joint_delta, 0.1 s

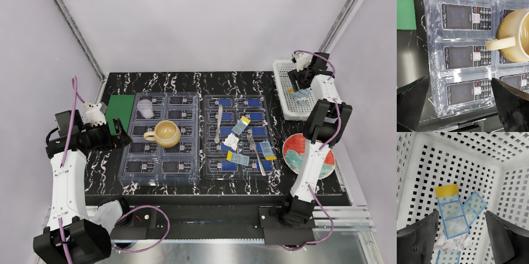R joints -16 142 125 -28 -7 -36, 609 -480 86, 72 -8 -69, 24 -91 35, 62. L joints 21 58 52 -49 28 7, 242 316 180, 65 -27 -71, -4 -95 32, 84. Camera -122 9 856, 51 2 -86, 1 -100 -2

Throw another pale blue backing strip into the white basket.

R499503505502500502501
